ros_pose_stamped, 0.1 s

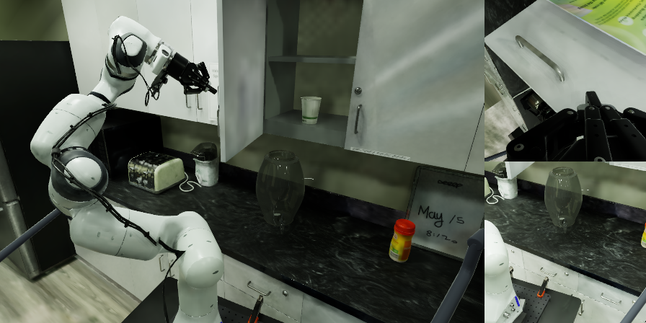R 335 128 700, 49 -66 -57, 70 -10 71, 0. Camera -542 -394 841, 84 40 -36, 43 -90 0
pose: {position: {x: 0.3347, y: 0.1281, z: 0.7004}, orientation: {x: 0.741, y: 0.488, z: 0.025, w: 0.461}}
gripper: {position: 0.0000}

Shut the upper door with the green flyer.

pose: {position: {x: 0.3332, y: 0.1277, z: 0.7006}, orientation: {x: 0.743, y: 0.485, z: 0.028, w: 0.460}}
